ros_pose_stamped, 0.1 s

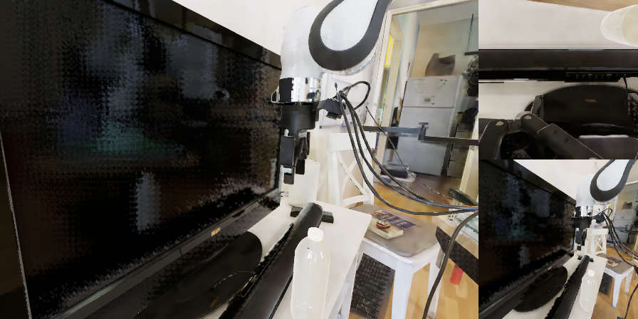R 81 494 252, -1 -3 -100, -96 27 0, 86. Camera -453 505 410, 95 22 -22, 23 -97 4
pose: {position: {x: 0.0814, y: 0.4938, z: 0.2523}, orientation: {x: 0.602, y: -0.798, z: 0.011, w: 0.013}}
gripper: {position: 0.0857}

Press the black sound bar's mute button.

pose: {position: {x: 0.0777, y: 0.4752, z: 0.2717}, orientation: {x: 0.595, y: -0.804, z: 0.015, w: 0.019}}
gripper: {position: 0.0878}
